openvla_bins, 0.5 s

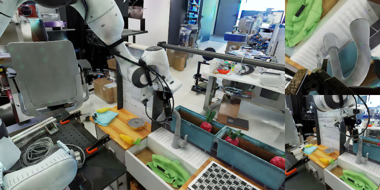R 131 95 866, 25 81 54, 2 -56 83, 75. Camera 663, 0 -89 -45

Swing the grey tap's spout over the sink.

122 139 113 123 102 118 225
